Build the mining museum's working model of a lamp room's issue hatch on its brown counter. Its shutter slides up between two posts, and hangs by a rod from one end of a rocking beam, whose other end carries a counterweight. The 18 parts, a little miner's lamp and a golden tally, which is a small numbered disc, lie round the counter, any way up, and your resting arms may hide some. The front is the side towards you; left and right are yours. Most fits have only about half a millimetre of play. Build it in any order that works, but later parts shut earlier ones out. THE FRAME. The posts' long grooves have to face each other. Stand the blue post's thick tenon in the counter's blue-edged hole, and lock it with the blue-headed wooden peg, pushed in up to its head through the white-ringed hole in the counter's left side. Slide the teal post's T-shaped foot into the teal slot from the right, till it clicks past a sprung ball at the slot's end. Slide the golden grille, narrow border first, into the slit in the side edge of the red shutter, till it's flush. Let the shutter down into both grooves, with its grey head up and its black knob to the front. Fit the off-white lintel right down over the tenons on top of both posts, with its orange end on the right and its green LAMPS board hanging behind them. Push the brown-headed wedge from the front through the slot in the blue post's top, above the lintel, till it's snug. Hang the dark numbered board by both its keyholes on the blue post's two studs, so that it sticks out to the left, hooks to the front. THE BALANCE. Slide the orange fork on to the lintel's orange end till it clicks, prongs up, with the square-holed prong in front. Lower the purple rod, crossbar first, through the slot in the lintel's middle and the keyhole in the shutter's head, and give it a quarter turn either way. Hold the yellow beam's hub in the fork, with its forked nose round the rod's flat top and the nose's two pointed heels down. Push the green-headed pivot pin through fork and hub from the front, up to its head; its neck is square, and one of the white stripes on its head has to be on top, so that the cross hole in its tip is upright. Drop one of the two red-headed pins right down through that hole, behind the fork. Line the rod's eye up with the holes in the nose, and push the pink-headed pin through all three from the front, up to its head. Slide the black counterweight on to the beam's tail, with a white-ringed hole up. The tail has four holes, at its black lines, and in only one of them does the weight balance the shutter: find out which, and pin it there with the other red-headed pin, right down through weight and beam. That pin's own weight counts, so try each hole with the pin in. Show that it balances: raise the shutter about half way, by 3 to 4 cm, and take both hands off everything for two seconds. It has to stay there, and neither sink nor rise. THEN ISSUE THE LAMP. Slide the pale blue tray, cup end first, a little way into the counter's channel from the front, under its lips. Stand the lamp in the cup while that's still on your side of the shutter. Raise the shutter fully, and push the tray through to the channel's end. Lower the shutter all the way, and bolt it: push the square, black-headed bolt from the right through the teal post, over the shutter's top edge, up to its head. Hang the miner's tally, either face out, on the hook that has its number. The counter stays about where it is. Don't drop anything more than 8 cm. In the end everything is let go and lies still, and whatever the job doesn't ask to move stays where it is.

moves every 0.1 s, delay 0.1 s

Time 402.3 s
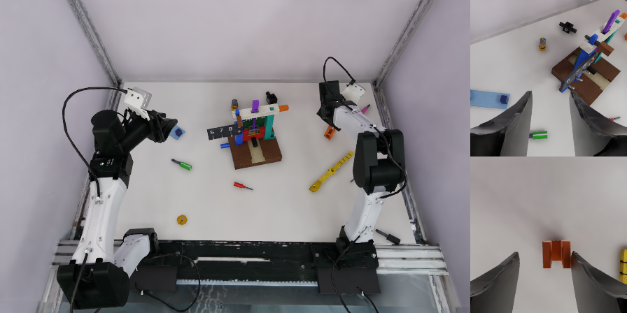C561 R589720417551565557570507429052 L450665378556515581583489445036

R504536489491499501500
R503534488491498502500
R502522491494498502500
R502515493496498502500
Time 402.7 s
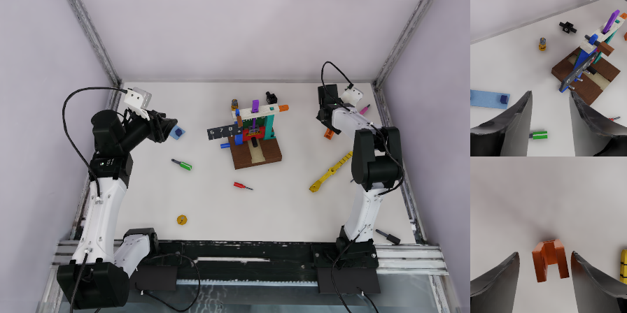C561 R590727416551567553570503429052 L450665378556515581583489445036

R501513494496498502500
R501513493496498502500
R501513493496498502500
R501512493496499502500
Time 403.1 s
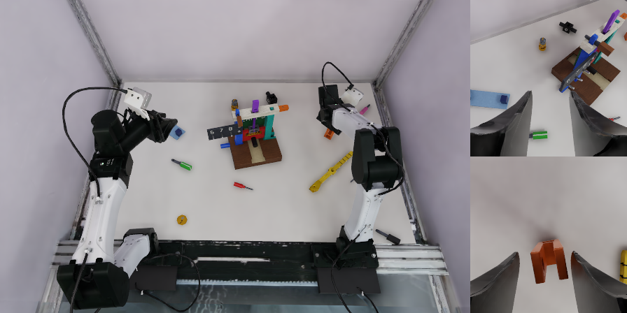C561 R590727415551568553570503429052 L450665378556515581583489445036

R500509495497499501500
R499505498
R499503498
R499502499
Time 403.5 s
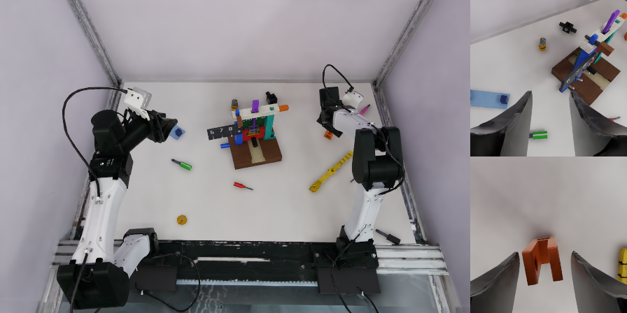C561 R591730414549570552571502429052 L450665378556515581583489445036

hold
hold
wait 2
R500499500500500500460
R500499500500500500460
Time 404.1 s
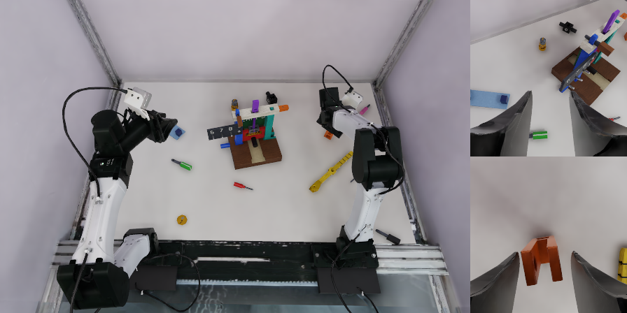C561 R590730414549570551571502430047 L450665378556515581583489445036

R500499500500500500460
R500499500500500500470
R500500500500500500469
R500500500500500500469
